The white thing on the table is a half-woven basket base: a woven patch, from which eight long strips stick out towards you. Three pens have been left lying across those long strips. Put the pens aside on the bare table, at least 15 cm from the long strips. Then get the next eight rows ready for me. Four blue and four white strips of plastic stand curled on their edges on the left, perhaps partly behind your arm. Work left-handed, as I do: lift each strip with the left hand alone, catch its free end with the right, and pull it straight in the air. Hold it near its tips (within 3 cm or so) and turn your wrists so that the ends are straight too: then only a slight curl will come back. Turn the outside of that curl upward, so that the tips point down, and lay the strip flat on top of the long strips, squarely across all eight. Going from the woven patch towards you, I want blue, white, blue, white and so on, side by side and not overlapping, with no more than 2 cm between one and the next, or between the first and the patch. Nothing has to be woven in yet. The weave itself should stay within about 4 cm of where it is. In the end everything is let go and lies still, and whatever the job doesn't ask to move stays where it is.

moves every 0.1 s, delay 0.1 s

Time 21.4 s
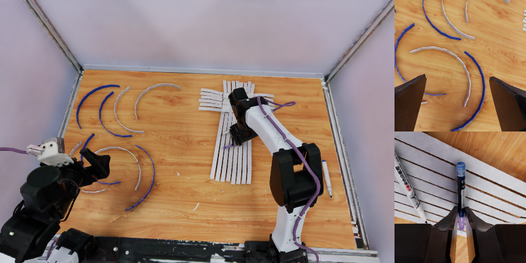C565 R540705333516599503539497408009 L423661305501546589595471514087

R541467499504480501491
R534472500506481501491
R535480496505479501492
R535486496504477501491
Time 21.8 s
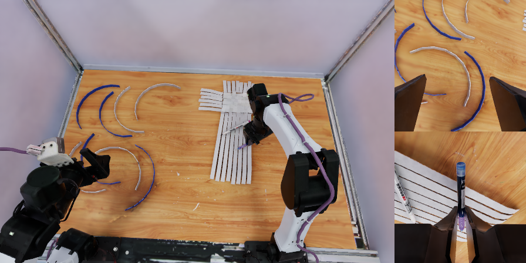C565 R552700331515599505550497413009 L423661305501546589595471514087

R530488498504479502491
R535486501506479501491
R537485502507477501491
R530484502507479501491
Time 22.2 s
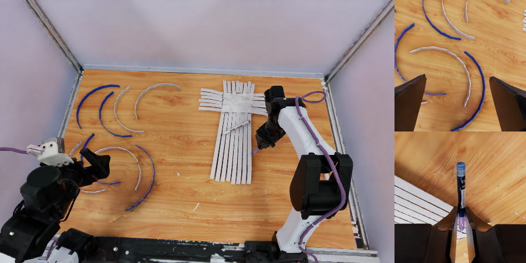C565 R564701327511599504566496425009 L423661305501546589595471514087

R534484503507478501491
R537485503507476501491
R531486502507478501491
R535486502507478501491
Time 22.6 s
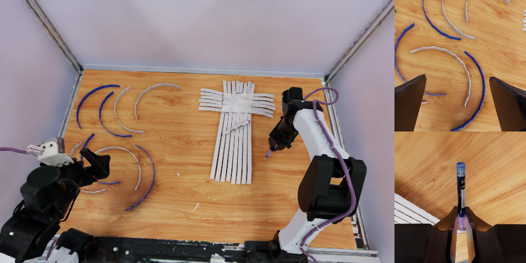C565 R574701326509599506577497436009 L423661305501546589595471514087

R537485502508476500491
R532485503508479500491
R536485503508478500491
R537485503508477500491
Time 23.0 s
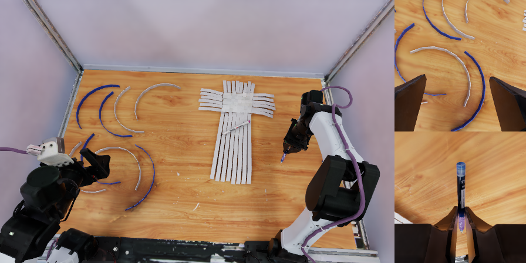C565 R585701323505600508587499451009 L423661305501546589595471514087

R532485504508478500491
R536485505508478499491
R539485507508476499491
R534485510508478499491
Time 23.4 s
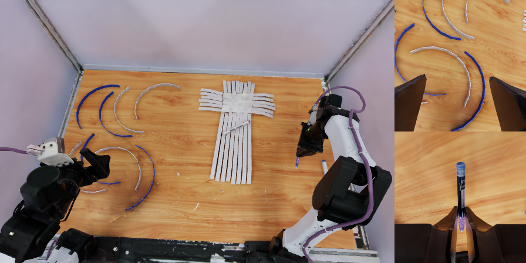C565 R596701320502600509594501467009 L423661305501546589595471514087

R538490510508478499491
R536498508506478499491
R527502507504482500491
R521509509504486499491
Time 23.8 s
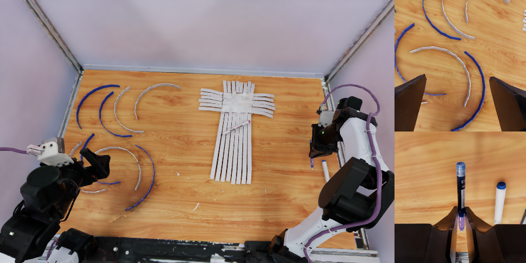C565 R608701317499599511599503486009 L423661305501546589595471514087

R514510513505489499491
R511511515507491499491
R511512513506493499491
R509511511506495499491
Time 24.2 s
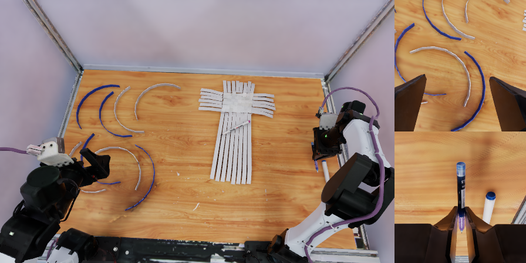C565 R611705318498599511600503494009 L423661305501546589595471514087

R506510508505497499491
R503510508504498500491
R502509508504499500491
R502509508504499500491
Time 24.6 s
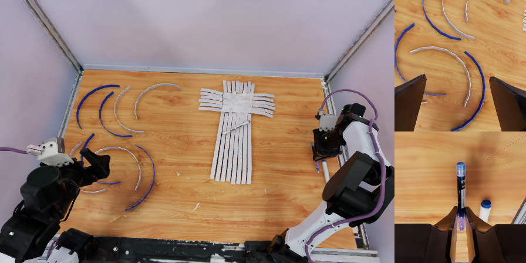C565 R612708318498599513600502497009 L423661305501546589595471514087

R501510507504499500491
R501508507504499500491
R501505508504500500491
R501502508504500500491
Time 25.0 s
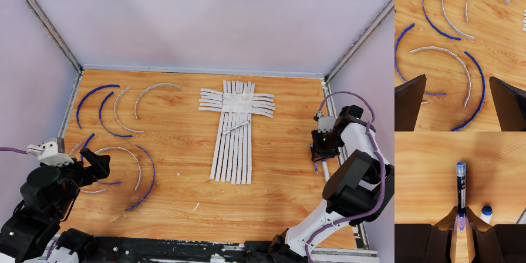C565 R612711318498599513600502497009 L423661305501546589595471514087

R501501507504500500491
R500500507503500500491
R500500506503500501491
R500500505
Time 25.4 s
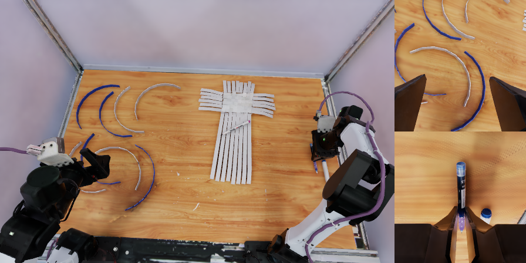C565 R613711319498599514600502497009 L423661305501546589595471514087

R500500504
R500500503
hold
hold
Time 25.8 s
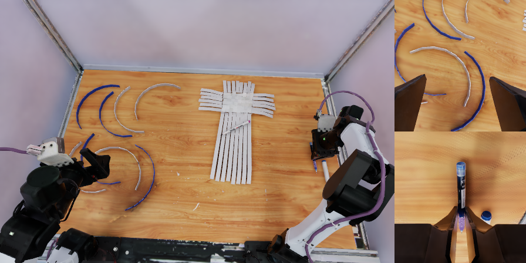C565 R613711320498599516600503498009 L423661305501546589595471514087

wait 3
R501499500500500499523
R501499500500500499523
R501499500500500499521
hold
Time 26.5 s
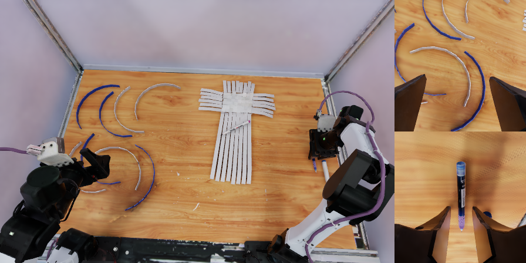C565 R613711320497599516600503498030 L423661305501546589595471514087

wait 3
R500486500
R499472500
R489459504500504499500
R481447509502508499500
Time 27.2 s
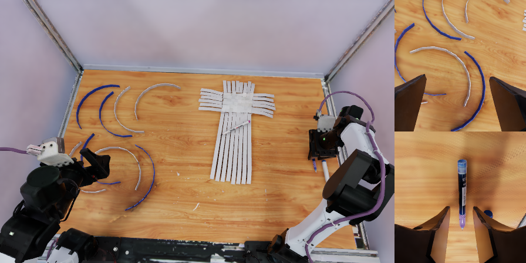C565 R612710319496599514600504497031 L423661305501546589595471514087

R469451513504513497500
R457459515505516497500
R455469515505517497500
R455479513504520497500
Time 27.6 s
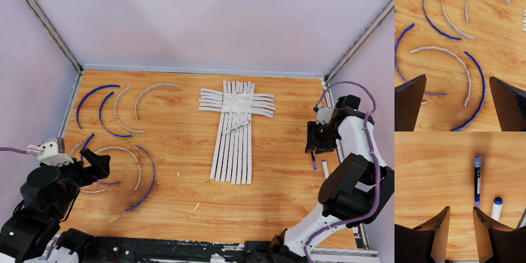C565 R604701324499599517599502489031 L423661305501546589595471514087

R456486510503522498500
R456489510503524497500
R455488513505524497500
R455487516506524496500
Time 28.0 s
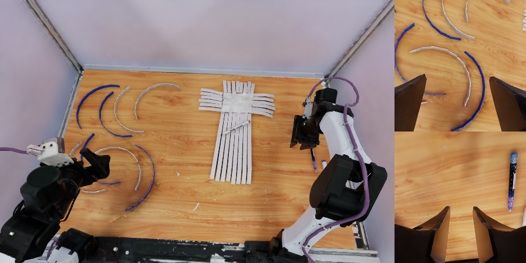C565 R589700329504599516596501471031 L423661305501546589595471514087

R456486517507525495500
R457486517507525495500
R458486518507525495500
R459485519507525495500
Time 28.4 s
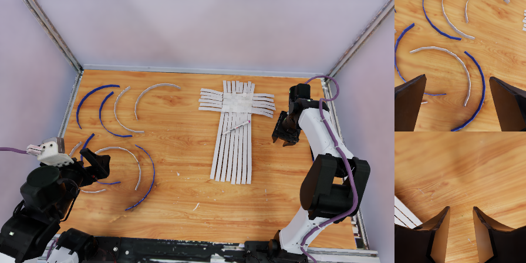C565 R576700332509598516590499456031 L423661305501546589595471514087

R459485521507525495500
R459489521506525495500
R458495517504525496500
R459498514502525496500
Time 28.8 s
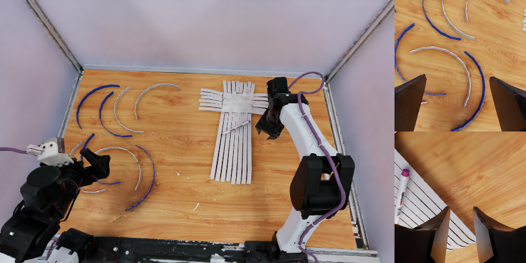C565 R562697339515597521579501439031 L423661305501546589595471514087

R459496513502525495500
R463494513503524495500
R474494508502519495500
R480495504502517495500
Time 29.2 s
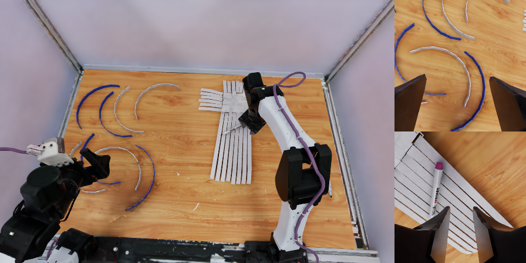C565 R549698345520596519566501425031 L423661305501546589595471514087

R485495503501515495500
R485495505501514495500
R484495504501511495500
R487496502500509495500
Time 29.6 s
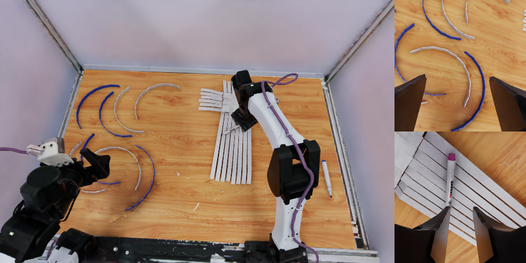C565 R542697348523596518555502417031 L423661305501546589595471514087

R491495500500508495500
R493495500500507495500
R494495500501506495500
R493495500501505495500
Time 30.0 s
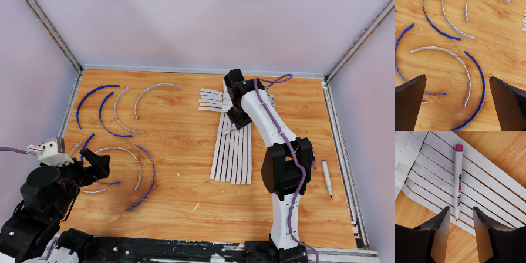C565 R539697349525596516550501414031 L423661305501546589595471514087

R492495500501505495500
R495495500500503495500
R498496499500502496500
R501496498500501496500
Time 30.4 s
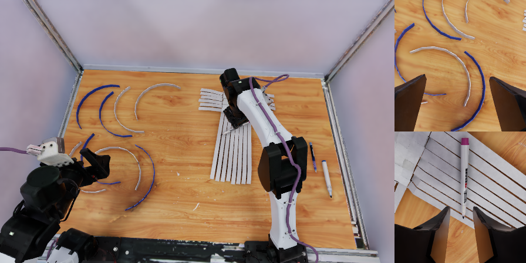C565 R537697350525595516547503412031 L423661305501546589595471514087

R502496497500501496500
R502496498500501496500
R502496498500501496500
R501496498500501496500
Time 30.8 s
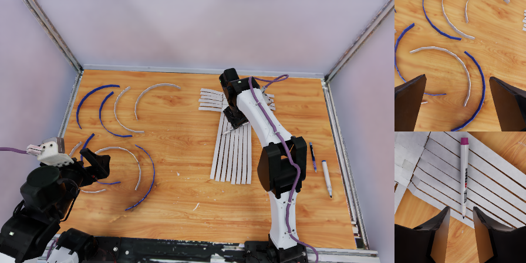C565 R537697350526595516547502412031 L423661305501546589595471514087

R500497499500500497500
hold
hold
hold
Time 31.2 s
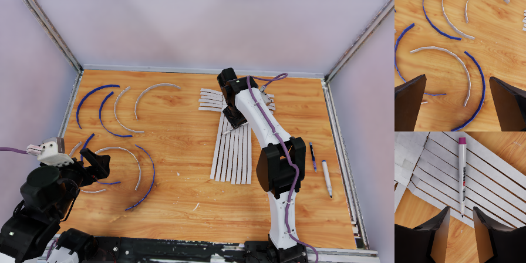C565 R537696349529594516546500411031 L423661305501546589595471514087

hold
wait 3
R502507502
R504513503
R506518503
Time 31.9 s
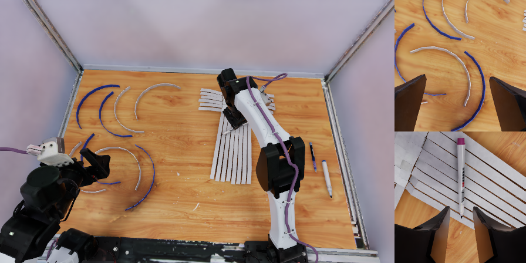C565 R537696349530594516546500411031 L423661305501546589595471514087

R507522501
R507523500
R508521501
R509519501
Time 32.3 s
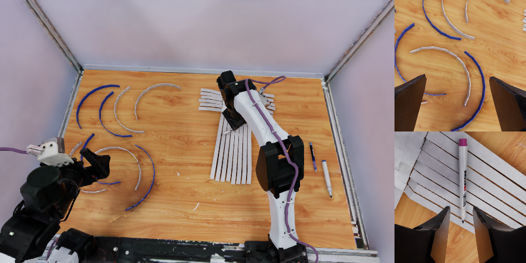C565 R537700350529594516546501411031 L423661305501546589595471514087

R509518501
R509518500
R509516499
R508514498
